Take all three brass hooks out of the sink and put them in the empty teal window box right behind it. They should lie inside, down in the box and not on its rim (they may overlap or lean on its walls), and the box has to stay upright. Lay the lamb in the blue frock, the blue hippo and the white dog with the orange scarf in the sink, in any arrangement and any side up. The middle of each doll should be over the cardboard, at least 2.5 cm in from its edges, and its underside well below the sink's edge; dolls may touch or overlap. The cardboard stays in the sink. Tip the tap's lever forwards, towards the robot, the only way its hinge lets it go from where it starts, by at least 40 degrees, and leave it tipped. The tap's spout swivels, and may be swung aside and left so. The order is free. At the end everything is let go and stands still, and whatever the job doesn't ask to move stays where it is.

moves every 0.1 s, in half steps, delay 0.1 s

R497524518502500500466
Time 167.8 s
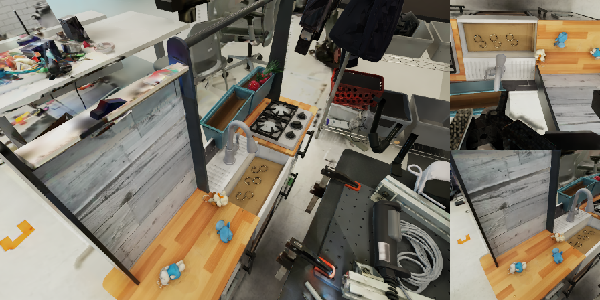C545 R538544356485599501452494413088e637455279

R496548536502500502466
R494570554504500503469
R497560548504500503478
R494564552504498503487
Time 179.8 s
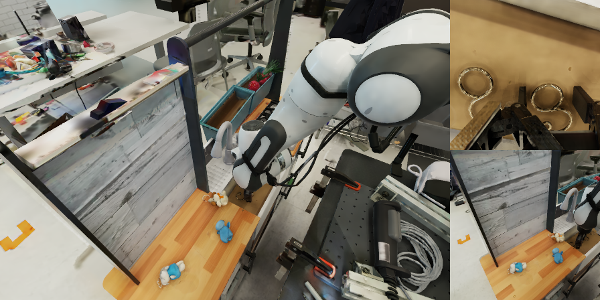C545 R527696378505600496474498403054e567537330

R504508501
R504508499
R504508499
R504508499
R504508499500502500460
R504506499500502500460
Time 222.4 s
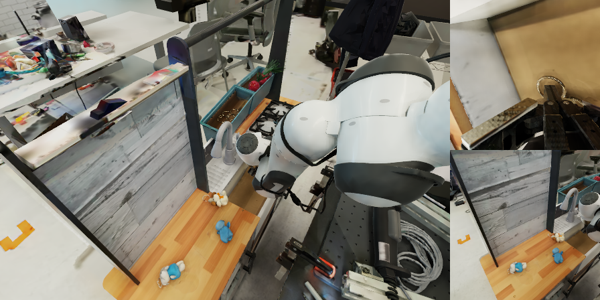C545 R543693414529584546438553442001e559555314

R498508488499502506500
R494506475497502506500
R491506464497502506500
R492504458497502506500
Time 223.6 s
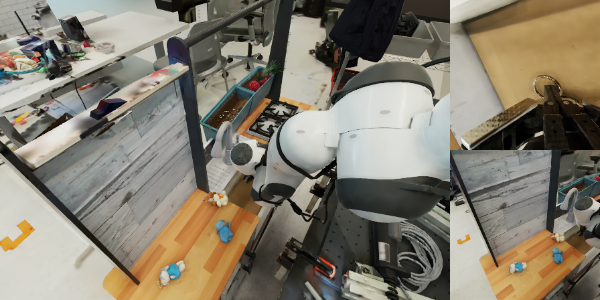C545 R538693406527583548438553443001e557552311

R511458494459494514500
R507460497449490516500
R504460503444488520500
R502460502444486520500
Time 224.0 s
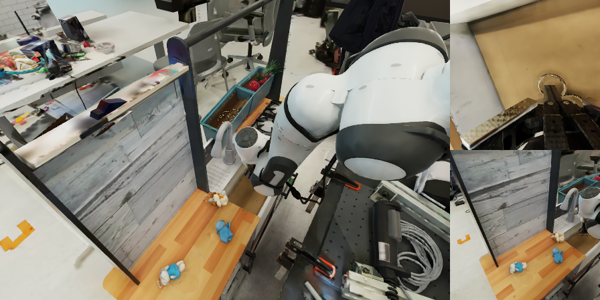C545 R539690407522592533437539433000e562543322

R496460499444484520500
R490464496444484522500
R484466496446482524500
R486474496461486518500
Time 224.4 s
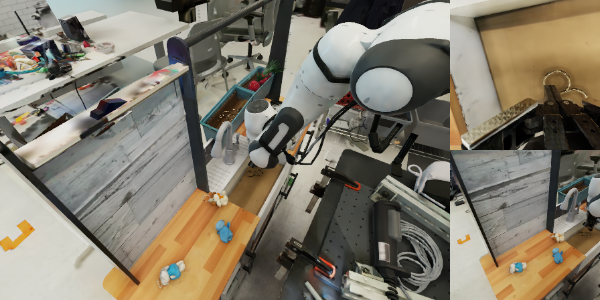C545 R539686408513599508439515422000e574536338

R486480496477490515500
R487488490489492508500
R485494479491492505500
R487494480493494503500
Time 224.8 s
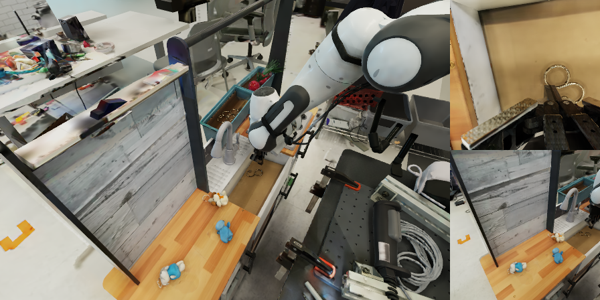C545 R539684409509600501440506420001e581535344

R492494487495494503500
R497492493495496503500
R501492496
R503492496
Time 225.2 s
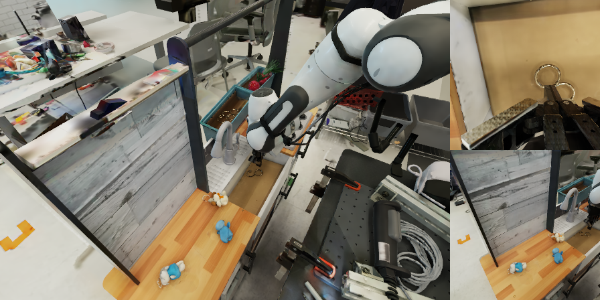C545 R537684408508600500442504419001e581535344

R502492498
R503494496
R503496494
R501500494
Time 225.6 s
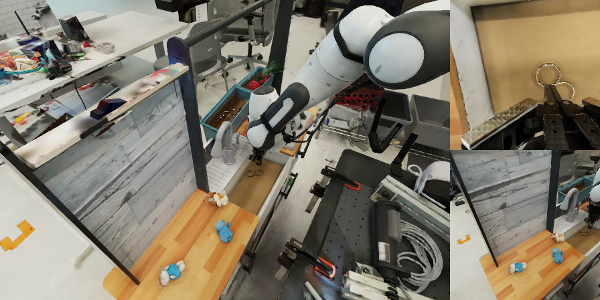C545 R538683408507600499442503419001e581534344

R501500494
hold
hold
hold
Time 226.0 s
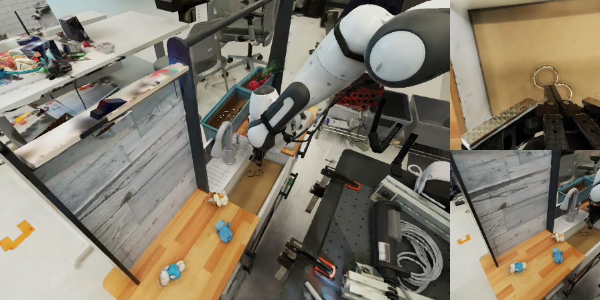C545 R538684407507600498442502419001e581534344

hold
hold
R504516499500488500540
R509530493500474502540
R511542492500472502540
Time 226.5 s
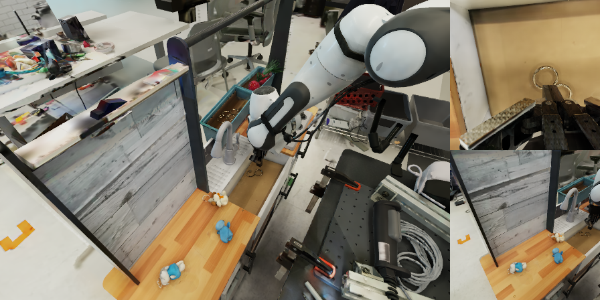C545 R538684407507600497445502416013e581534345

R509552495500476502540
R506554503502480502534
R501546508504486503525
R496544516506490503517
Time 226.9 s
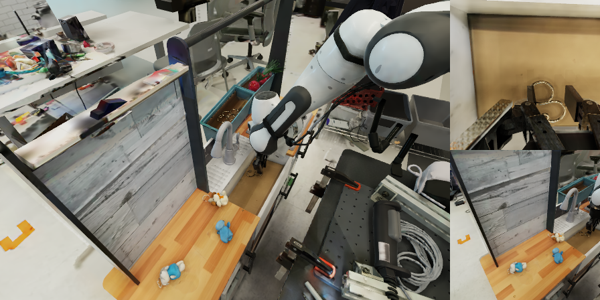C545 R541688403508600495454499411046e582536345

R491540519506494503508
R491540521506496503500
R491536521506496503500
R491538521506496503500
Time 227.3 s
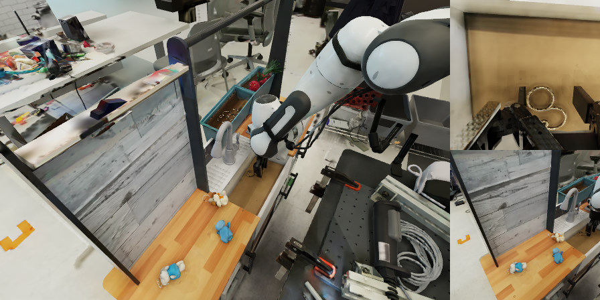C545 R541691403508600495455499411055e582538345

R491538519506496503500
R493538519506496503500
R493534519506498503500
R493528519506498503500
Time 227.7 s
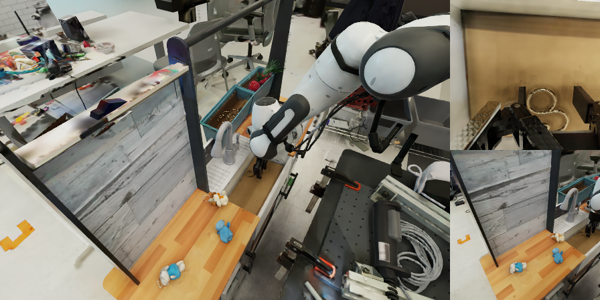C545 R541693403508600495455499410055e582540345

R491524519506498503500
R491522519506498503500
R491520519506498503500
R493522517506498503500
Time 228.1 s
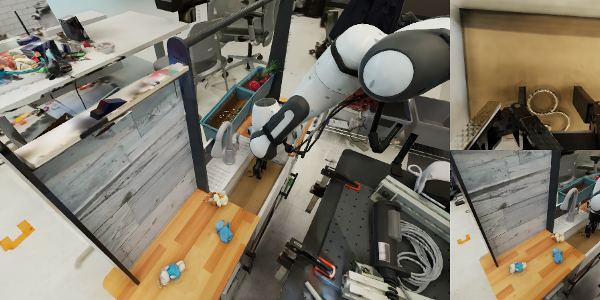C545 R541694404507600495456499410055e583542345

R494520515506498503500
R496516512
R497508508
R498504502
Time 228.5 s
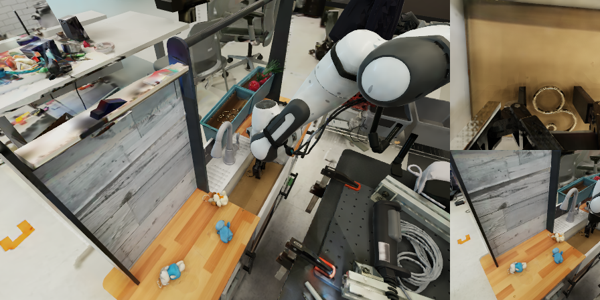C545 R540696406506600498457501410055e583544346

R500504498
R503504496
R503504496
R503504496
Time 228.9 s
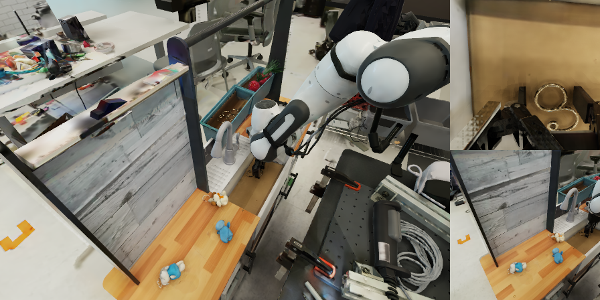C545 R540696406506600498457501410055e583545346

R503504496
R503504494
R503504494
R503502494
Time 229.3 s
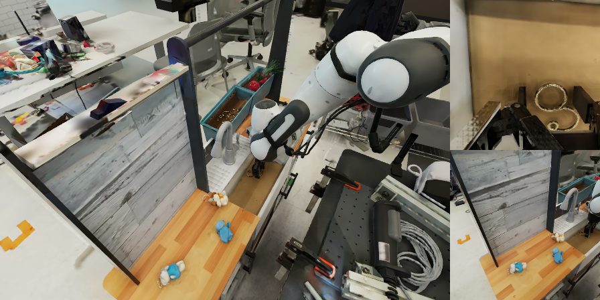C545 R540696406506600498456501410055e583545346

R503502494
R503504494500500498460
R503506494500500498460
R503508492498500498460
R507508491498500498460
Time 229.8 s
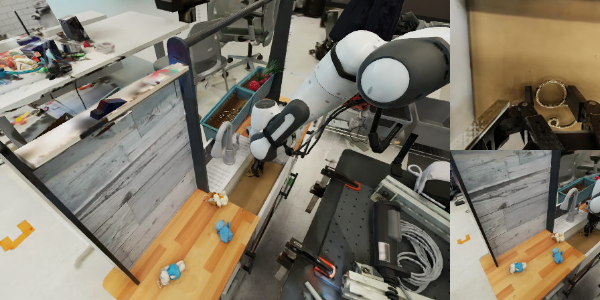C545 R539695407505600499456501410035e583544346

R516462488498500498466
R518416487500498500466
R523370483500498500466
R525330484500498502490
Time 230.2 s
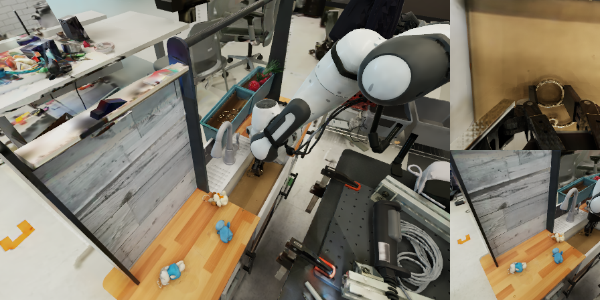C545 R539692407504600500456502410035e584539346

R521348483
R525338480498496502490
R528336476500494502490
R526328486501492508490
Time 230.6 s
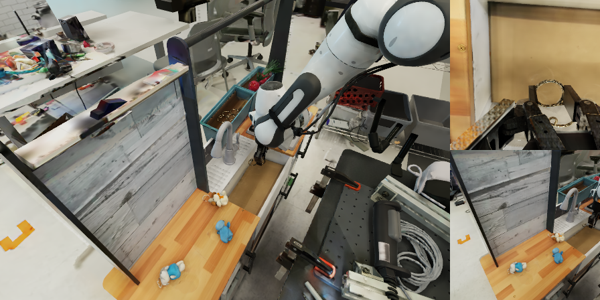C545 R540674408503600501456502410035e585523346

R525360486501492506490
R525356496502490510490
R524354514508486515490
R519344531511484522490
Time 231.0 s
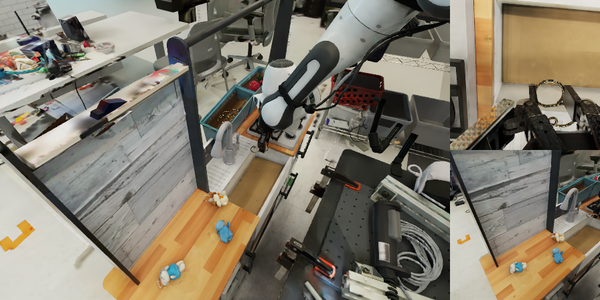C545 R540657411497600504458503409035e591509345

R519338546514482526490
R520334552516482529490
R510344554516482527490
R498356554516482525490
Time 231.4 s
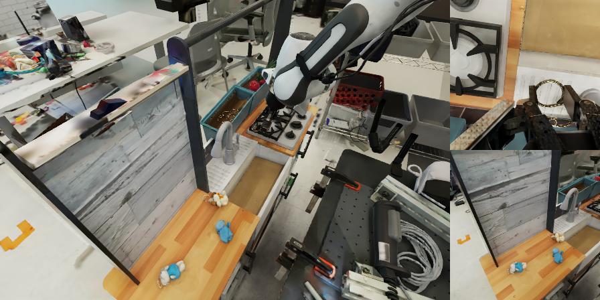C545 R540637422481597513463505407035e602499345

R476384549513484520490
R459410544512486516490
R456436534508490511490
R444454536507492507490
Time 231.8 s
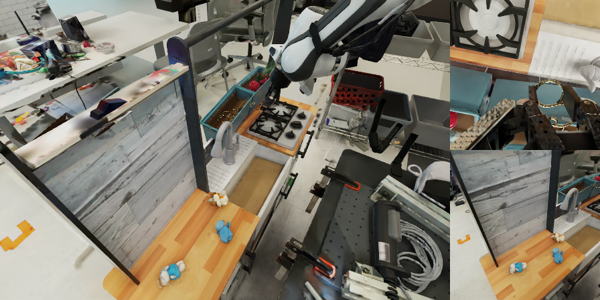C545 R536623431472594518467508406035e608495346

R435464542505492507490
R446476536503492505490
R437482539502492502490
R432484544500492502490
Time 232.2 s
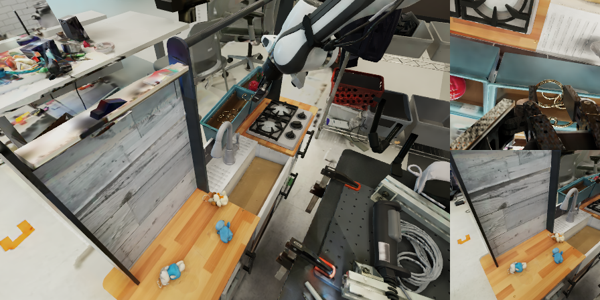C545 R528620437468592521467510406035e606498347

R442486535498492500490
R439492541500492500490
R437500541500492500490
R450500533500494500490
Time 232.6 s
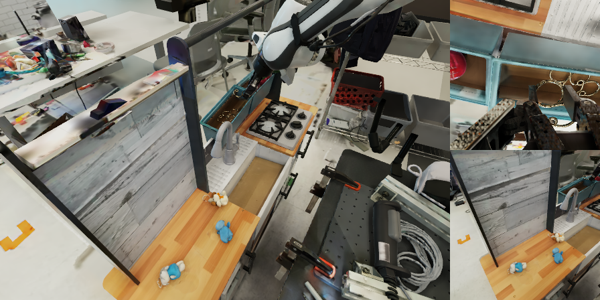C545 R520619443466591522468510406035e603504349

R466518523500494498490
R480530513500494498490
R489526506499494496490
R493524505501494496490
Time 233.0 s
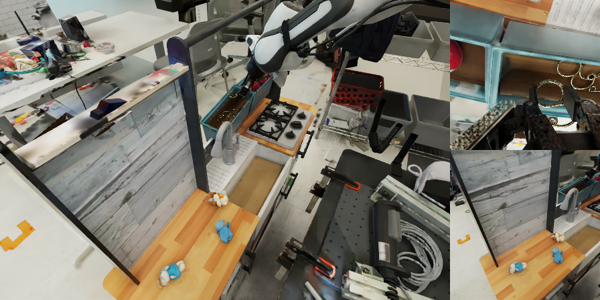C545 R516625445465591521468509406035e601511351

R493516503501492496490
R491510503503492496490
R491504503503492496490
R491500503503492496490
